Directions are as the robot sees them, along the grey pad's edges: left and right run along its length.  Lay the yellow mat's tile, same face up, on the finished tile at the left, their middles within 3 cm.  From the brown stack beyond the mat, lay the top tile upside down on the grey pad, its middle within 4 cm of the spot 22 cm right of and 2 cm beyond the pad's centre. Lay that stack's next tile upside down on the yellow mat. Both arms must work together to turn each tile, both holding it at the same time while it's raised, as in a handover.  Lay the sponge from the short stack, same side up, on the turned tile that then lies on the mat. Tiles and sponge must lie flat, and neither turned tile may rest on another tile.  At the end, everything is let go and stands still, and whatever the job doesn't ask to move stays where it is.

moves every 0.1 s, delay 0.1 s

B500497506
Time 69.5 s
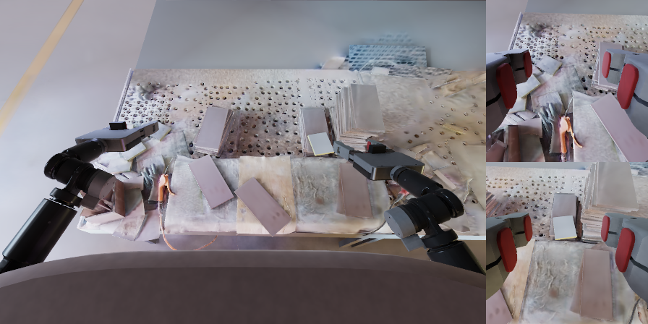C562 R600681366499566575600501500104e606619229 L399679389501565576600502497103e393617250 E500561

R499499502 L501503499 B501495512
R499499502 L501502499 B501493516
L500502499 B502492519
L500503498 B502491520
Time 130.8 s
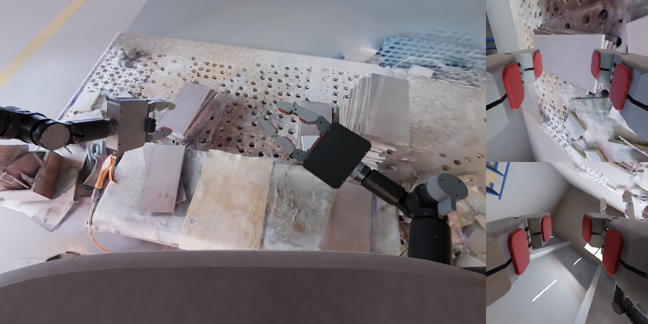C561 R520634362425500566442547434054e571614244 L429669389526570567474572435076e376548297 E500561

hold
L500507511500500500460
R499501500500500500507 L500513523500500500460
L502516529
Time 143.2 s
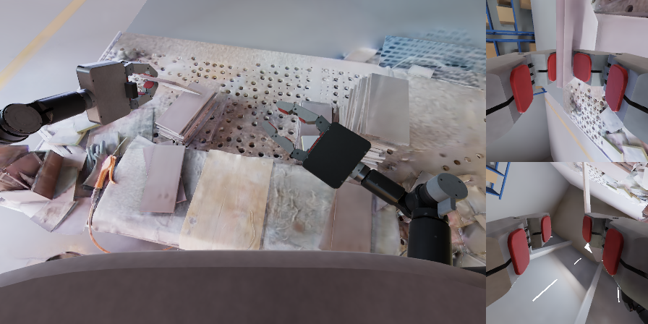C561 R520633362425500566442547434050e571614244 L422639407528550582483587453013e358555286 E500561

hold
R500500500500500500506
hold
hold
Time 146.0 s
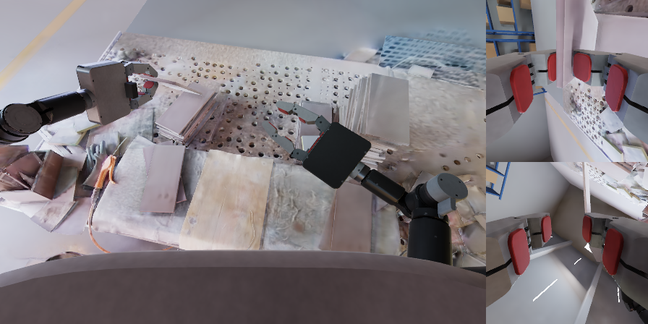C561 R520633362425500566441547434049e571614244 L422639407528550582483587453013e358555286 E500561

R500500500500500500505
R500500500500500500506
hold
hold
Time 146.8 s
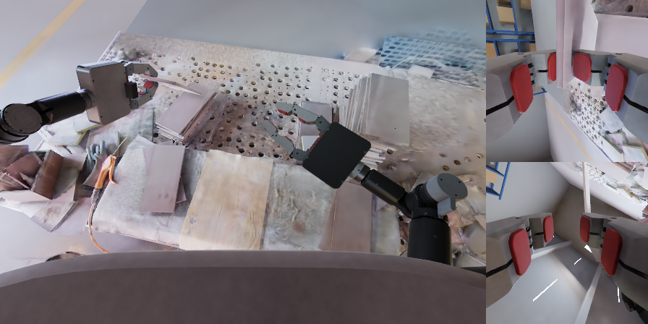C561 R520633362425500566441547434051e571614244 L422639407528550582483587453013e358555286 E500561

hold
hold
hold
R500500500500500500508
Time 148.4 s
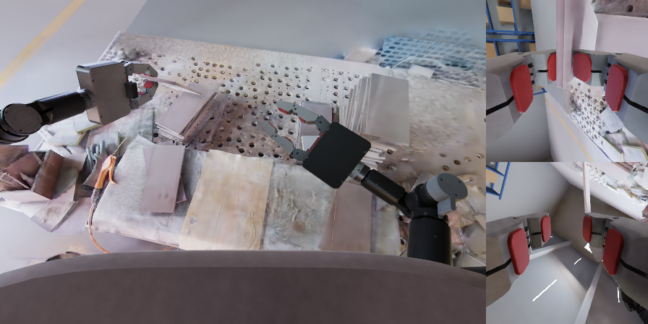C561 R520633362425500566442547434048e571614244 L422639407528550582483587453013e358555286 E500561

hold
R500500500500500500508
hold
hold
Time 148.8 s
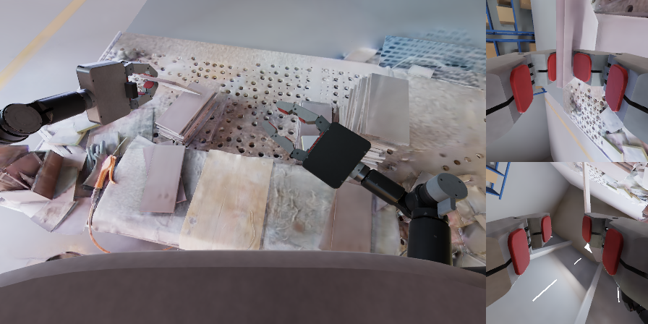C561 R520633362425500566442547434049e571614244 L422639407528550582483587453013e358555286 E500561

R500500500500500500505
R500500500500500500505
hold
hold
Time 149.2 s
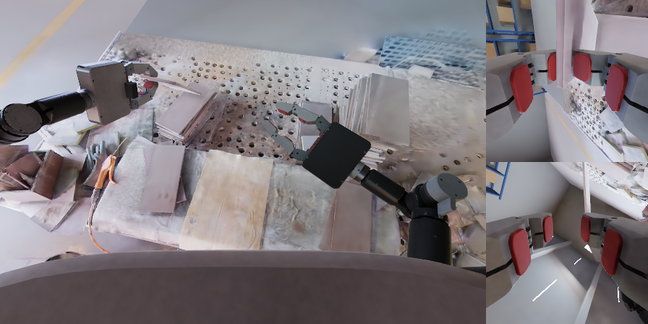C561 R520633362425500566442547434046e571614244 L422639407528550582483587453013e358555286 E500561

R500500500500500500507
hold
hold
R500500500500500500505
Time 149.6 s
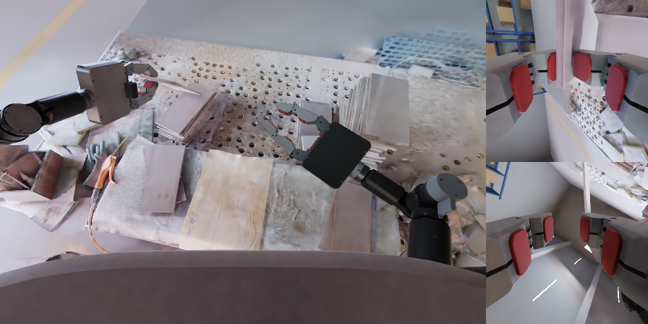C561 R520633362425500566442547434051e571614244 L422639407528550582483587453013e358554286 E500561

R500500500500500500505 L515493493499503501500
L531487485498506502500
L541482480496507502500
R500500500500500500507 L546479477495508503500
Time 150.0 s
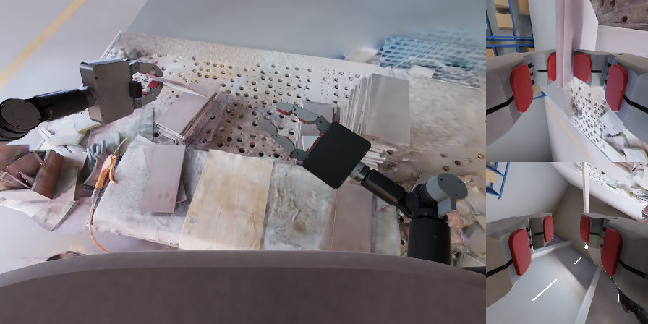C561 R520633362425500566442547434053e571614244 L433634402532553578479585451013e362546288 E500561

L552474476496509503500
L555475473496510503500
L555475473495510504500
R500500500500500500507 L555474474495510504500
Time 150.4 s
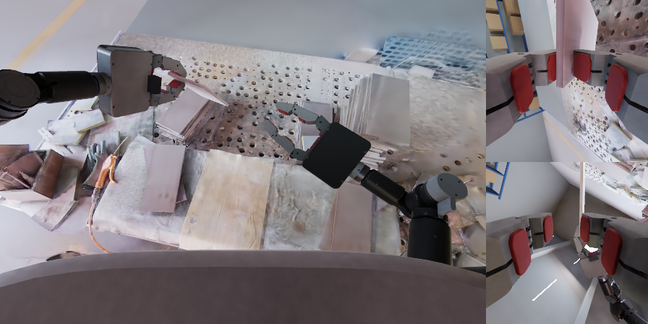C561 R520633362425500566442547434054e571614244 L457624390541561568468579449013e374528290 E500561

L554475475496510503500
L551477475496510503500
R500500500500500500505 L544479479497508503500
L538482484498506502500
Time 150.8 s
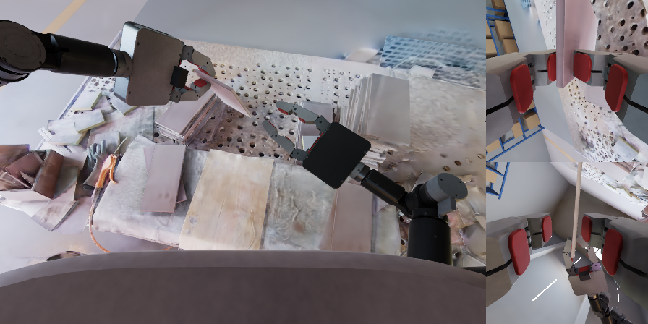C561 R520633362425500566442547434052e571614244 L476615380546566559458575448013e386516289 E500561

L525489488498505501500
L516493492498503501500
R500500500500500500509 L508496497
L502498500
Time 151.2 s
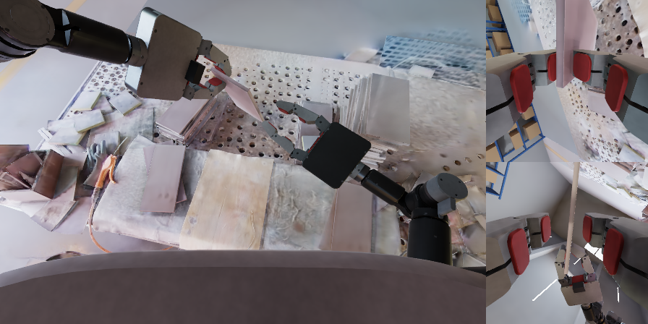C561 R520633362425500566441547434053e571614244 L486611376548569554454572449013e393511287 E500561

hold
R500501500500500500506
R500500500500500500505
hold
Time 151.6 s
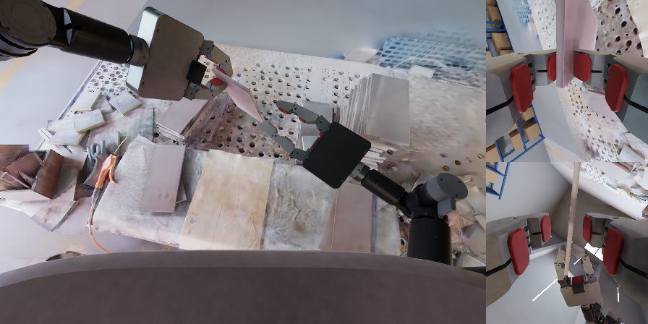C561 R520633362425500566441547434051e571614244 L486611375548569554454572449013e394511287 E500561

hold
R500500500500500500508
hold
hold
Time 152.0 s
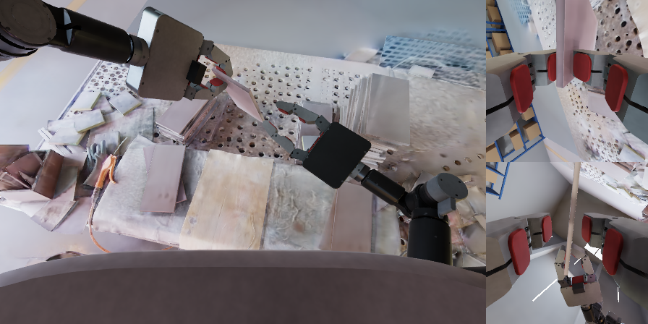C561 R520633362425500566441547434045e571614244 L486611375548569554454572449013e394511287 E500561

R500500500500500500506
R500500500500500500505
hold
hold
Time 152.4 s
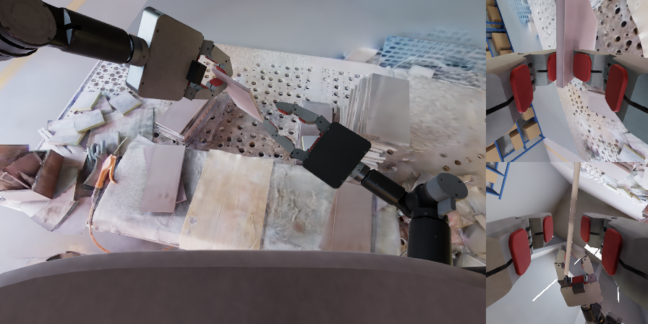C561 R520633362425500566441547434046e571614244 L486611375548569554454572449013e394511287 E500561

R500500500500500500508
hold
hold
R500501500500500500506
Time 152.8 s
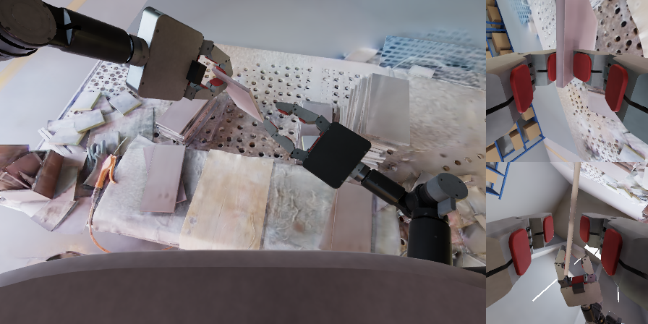C561 R520633362425500566441547434051e571614244 L486611375548569554454572449013e394511287 E500561

R500501500500500500505
hold
hold
R500500500500500500508
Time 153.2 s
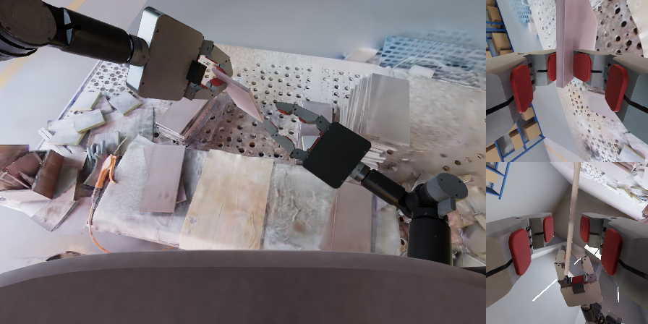C561 R520633362425500566441547434054e571614244 L486611375548569554454572449013e394511287 E500561

hold
hold
R500500500500500500505
hold
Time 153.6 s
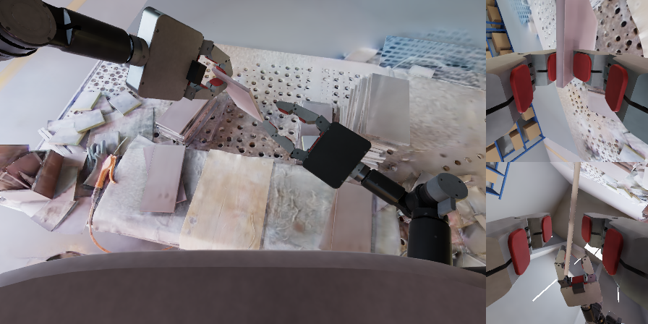C561 R520633362425500566441547434054e571614244 L486611375548569554454572449013e394511287 E500561

hold
hold
R500500500500500500508
hold
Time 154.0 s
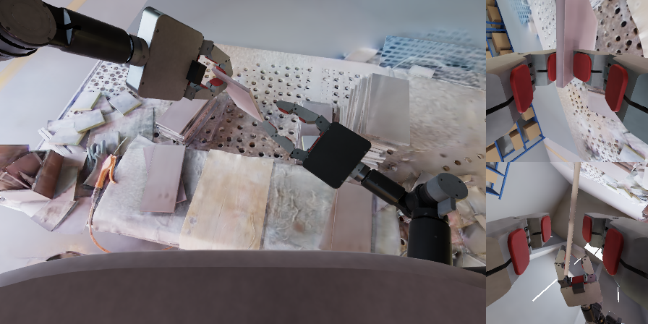C561 R520633362425500566441547434053e571614244 L486611375548569554454572449013e394511287 E500561

hold
hold
R500500500500500500505
hold
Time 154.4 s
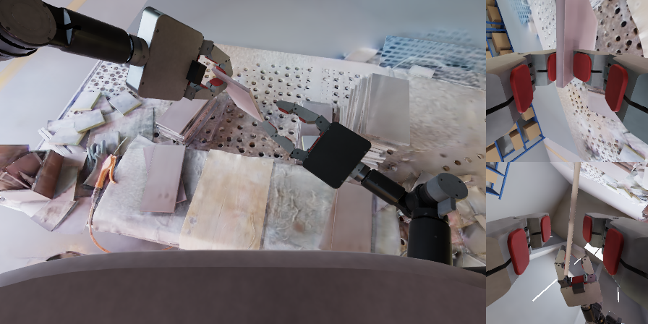C561 R520633362425500566441547434048e571614244 L486611375548569554454572449013e394511287 E500561

hold
R500500500500500500509
hold
hold
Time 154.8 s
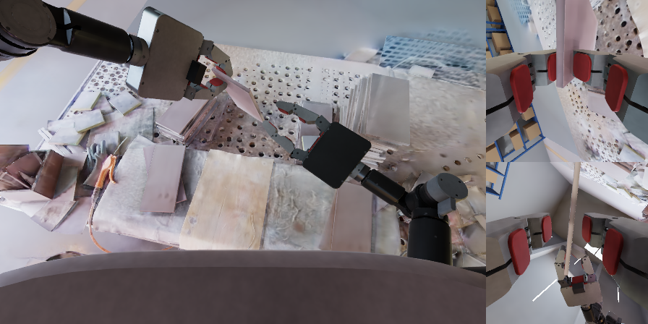C561 R520633362425500566441547434049e571614244 L486611375548569554454572449013e394511287 E500561

R500500500500500500506
hold
hold
hold
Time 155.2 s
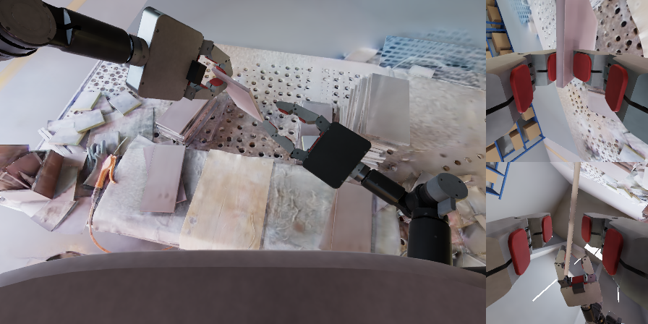C561 R520633362425500566441547434048e571614244 L486611375548569554454572449013e394511287 E500561

R500501500500500500507
hold
hold
hold
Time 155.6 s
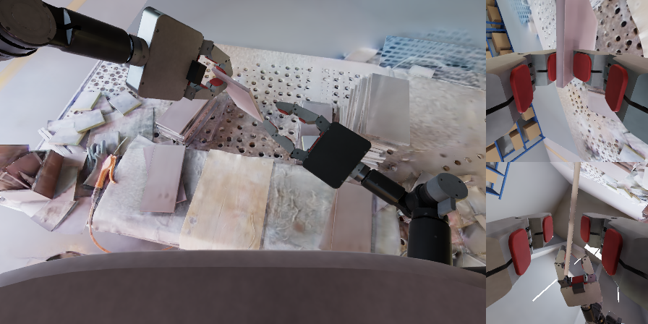C561 R520633362425500566441547434046e571614244 L486611375548569554454572449013e394511287 E500561

R500500500500500500506
hold
hold
R500500500500500500505
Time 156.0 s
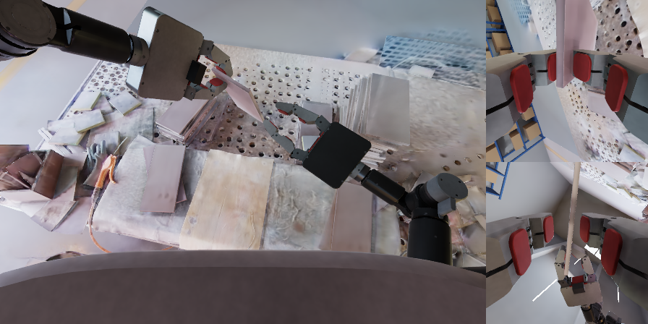C561 R520633362425500566441547434047e570613244 L486611375548569554454572449013e394511287 E500561

R500500500500500500505
R491498503497500501500
R483496505495500503500
R478495508497499503496e497500499
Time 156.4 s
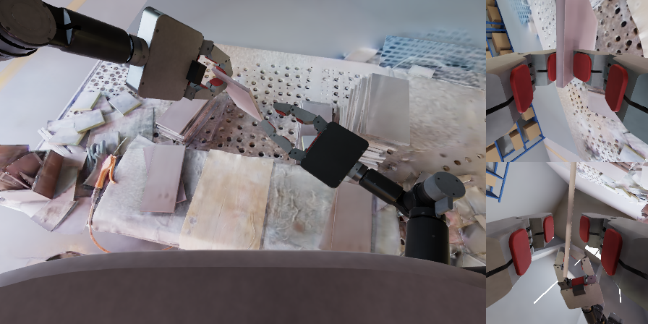C561 R517634362425501566441544432049e569613244 L486611375548569554454572449013e394511287 E500561

R476497511498499501491e502503499
R475499515
R475500519
R481499517500500500479
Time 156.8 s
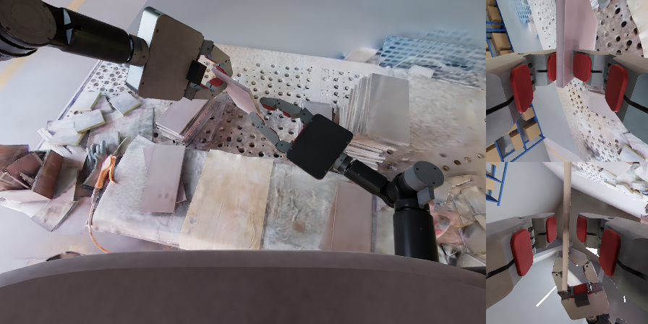C561 R507632370425501566441541431044e569613246 L486611375548569554454572449013e394511287 E500561

R487499512500500500469e512506503
R493499506e517510497
R494500500500499500506
R498501501
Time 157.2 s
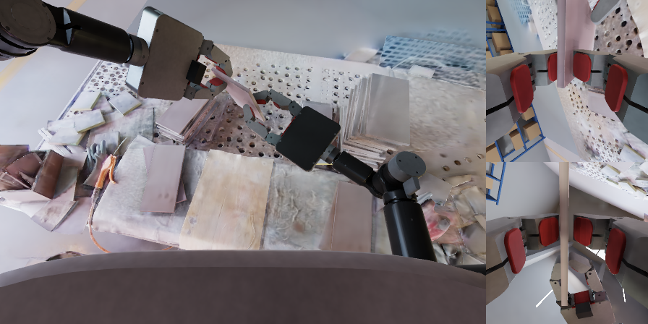C561 R503632373424501565441541431011e571614248 L486611376548569554454572449013e394511287 E500561

hold
R500500501500500500506e511506496
Re511506496
hold
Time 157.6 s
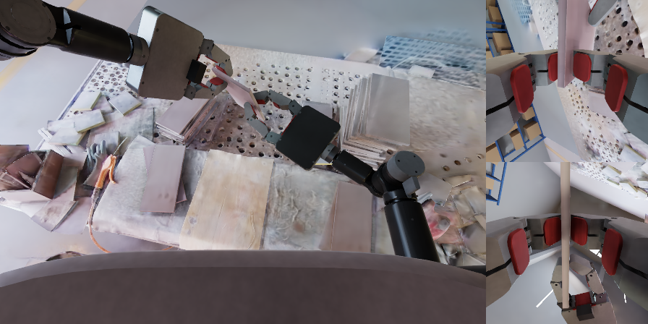C561 R502632374424501566441541431011e574615248 L486611376548569554454572449013e394511287 E500561

hold
hold
hold
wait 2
R499500500 L500499500500500500540
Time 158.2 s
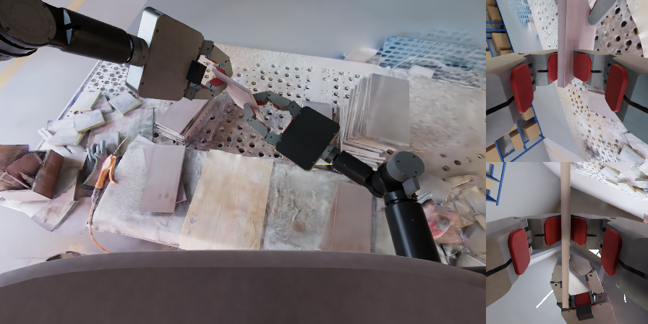C561 R502632374424502565441541430011e575615248 L486611375548569554454572449013e394511287 E500561

L500499499501500500540
R499500501 L499499498500500500516
Re516507498 L498498498
R502500497498500501500e521509495 L492489496501500500521
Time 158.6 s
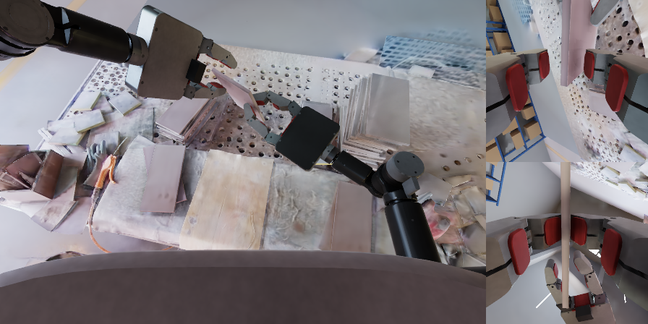C561 R502632374424502566441541431011e575615247 L486610376548568555454573449055e393510286 E500561

R505503492495499501500 L485482492501500500522
R512503488490497503500 L478479492500500500506
R517501485487496505500 L473479492
R524502481483496506500e524506494 L471493498
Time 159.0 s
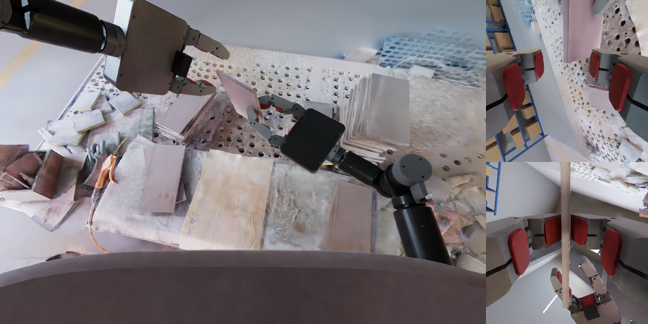C561 R505633370422506563441529424011e582618245 L479602372549568555455573449074e387507282 E500561

R528503478479496507500e529506495 L471507504
R531504473478495507500 L467524507500498500500
R533504472476494508500 L464535510500496500500
R534506471474494508500 L462545513500496500500
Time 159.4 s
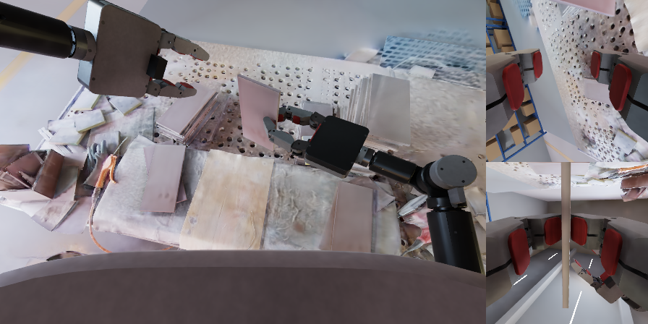C561 R517635359416516553446495416011e593619244 L465607374547568556455573449076e375511281 E500561

R535505471474494508500 L461551515499496500500
R534507471474494508500 L461559515498495500500
R533506472473494509500 L460561518499495500500
R530508473475494509500 L461563517499495500500
